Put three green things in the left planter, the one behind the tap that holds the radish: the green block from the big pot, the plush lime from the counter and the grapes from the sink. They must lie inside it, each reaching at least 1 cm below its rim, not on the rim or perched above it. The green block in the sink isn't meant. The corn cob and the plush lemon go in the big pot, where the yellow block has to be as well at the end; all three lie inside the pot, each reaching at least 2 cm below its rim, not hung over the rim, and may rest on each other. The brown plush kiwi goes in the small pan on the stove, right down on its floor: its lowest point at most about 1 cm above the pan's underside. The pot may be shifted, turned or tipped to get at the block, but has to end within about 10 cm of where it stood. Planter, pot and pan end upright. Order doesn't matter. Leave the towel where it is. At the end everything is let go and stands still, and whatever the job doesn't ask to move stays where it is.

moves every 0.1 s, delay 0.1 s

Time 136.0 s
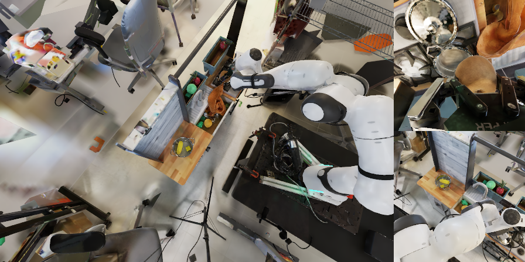C574 R553735425474592528421497438063e623621320

R508521527499511500490
R505522519499508500490
R504523513499506500490
R505521510499505500490
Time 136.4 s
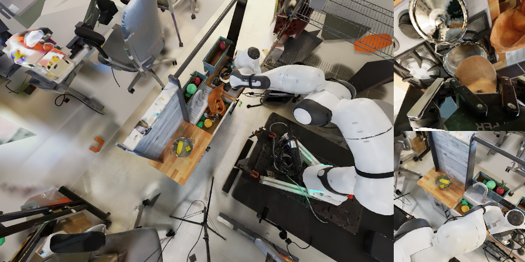C574 R554739431476592530417497444063e622631320

R506518509499505499490
R507515508498504499490
R507514506498504499490
R507514505499504500490
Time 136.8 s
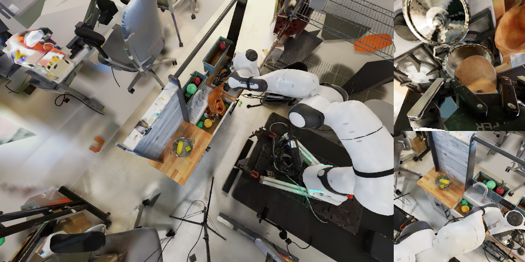C574 R553743432476592530417497445063e622637320

R508515505499504500490
R509513504498503499527
R509510504498503499527
R509506504498503499527
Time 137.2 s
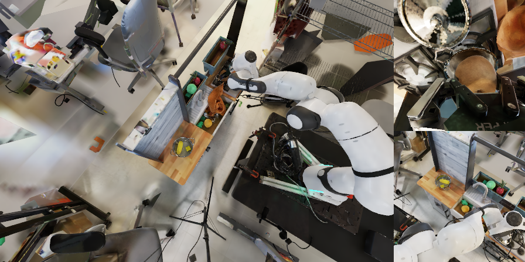C574 R553746432476592531417497445069e622641320

R510505504499503499520
R510505503499503499512
R511505503498503499500
R509505502498503499500
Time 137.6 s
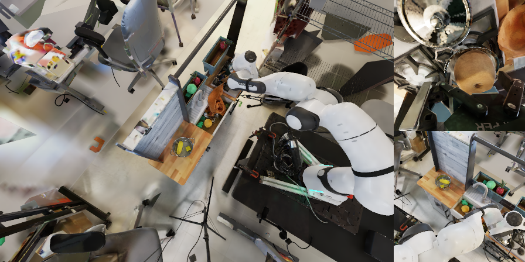C574 R553746433477592530416497446089e623642319

R507503502
R504502502
R502501501
hold
